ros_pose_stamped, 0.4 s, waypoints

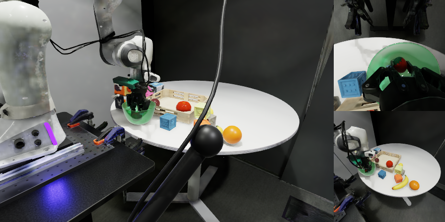R 406 24 32, -18 0 -98, 1 100 0, 40. Camera -168 -680 437, 69 62 -39, 67 -74 0
pose: {position: {x: 0.4058, y: 0.0236, z: 0.0319}, orientation: {x: -0.007, y: -0.996, z: -0.002, w: 0.091}}
gripper: {position: 0.0404}

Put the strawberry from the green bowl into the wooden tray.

pose: {position: {x: 0.4488, y: 0.0180, z: 0.1176}, orientation: {x: -0.024, y: -0.995, z: -0.003, w: 0.096}}
gripper: {position: 0.0001}
